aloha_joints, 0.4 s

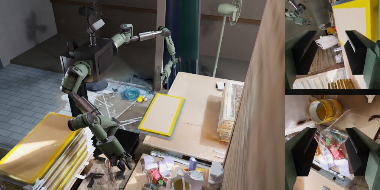R joints 156 -60 -16 -90 -32 132 4, 506 -733 279, 46 9 -88, -87 -17 -47, 32. L joints 9 33 74 -73 131 94 -93, 383 385 112, 5 -99 -13, 20 14 -97, 32. Camera 863 -1476 1272, -28 78 -56, 94 34 0
[0.153, 0.568, 1.289, -1.282, 2.294, 1.647, -1.628, 0.43, 2.716, -1.049, -0.279, -1.577, -0.559, 2.301, 0.069, 0.43]

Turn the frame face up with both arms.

[0.153, 0.568, 1.289, -1.282, 2.294, 1.647, -1.628, 0.45, 2.717, -1.191, -0.123, -1.589, -0.619, 2.356, 0.385, 0.46]
